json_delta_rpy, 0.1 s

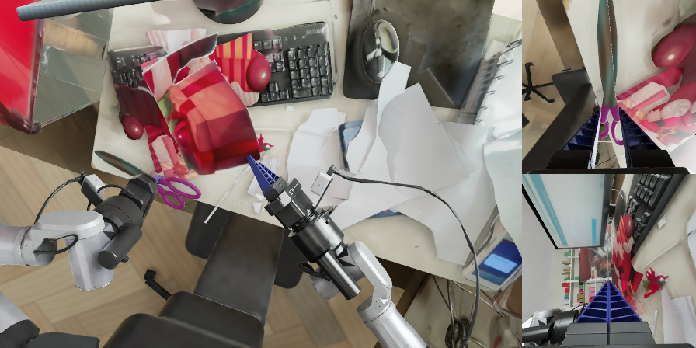R 340 39 91, 53 83 -16, -2 -17 -99, 2. L 184 226 32, 4 -1 -100, 99 -14 4, 35. Camera 673 0 950, -38 1 -92, 31 -94 -14

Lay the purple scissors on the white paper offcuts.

{"right": {"position": {"x": 2.1, "y": 2.0, "z": -1.2}, "rotation": {"roll": -0.6, "pitch": 0.1, "yaw": 0.2}, "grip": 0.00}, "left": {"position": {"x": 3.1, "y": -0.4, "z": 7.1}, "rotation": {"roll": -0.5, "pitch": 0.5, "yaw": -0.8}, "grip": 0.00}}
